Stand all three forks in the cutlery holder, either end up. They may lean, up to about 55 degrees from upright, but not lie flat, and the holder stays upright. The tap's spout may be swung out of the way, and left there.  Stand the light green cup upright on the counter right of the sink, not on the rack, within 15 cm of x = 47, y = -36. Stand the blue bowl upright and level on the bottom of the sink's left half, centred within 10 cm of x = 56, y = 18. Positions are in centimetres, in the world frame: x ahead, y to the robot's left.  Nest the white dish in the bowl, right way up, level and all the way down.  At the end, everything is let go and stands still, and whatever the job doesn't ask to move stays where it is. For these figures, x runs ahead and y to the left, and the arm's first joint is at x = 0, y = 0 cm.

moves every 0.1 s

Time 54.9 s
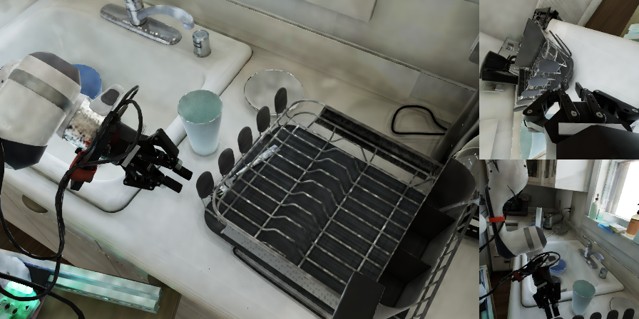C556 R476671353582550471443577471032e398532326

R523513494500499500489
R524515496501499500489
R524516498
R522516500
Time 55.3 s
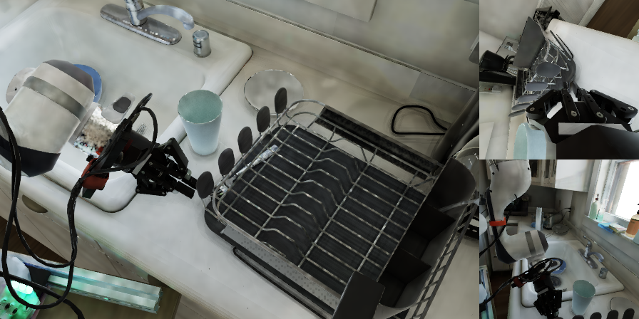C556 R481673350582550470443576469020e402533327

R520515500
R519514500503500499500
R519514500503500499500
R515511502503499499500
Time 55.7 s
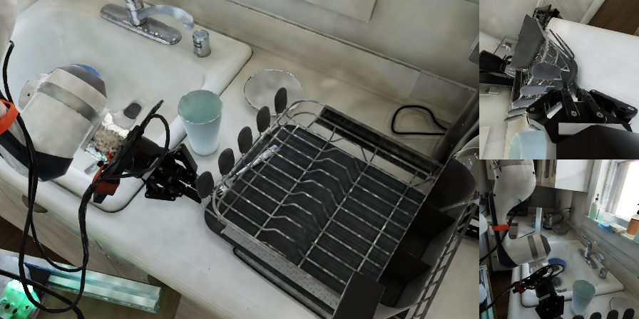C556 R485676349581550470442576469020e407534328

R511509503503499499500
R509507503503499499480
R508506503503499499480
R508505503503499499484
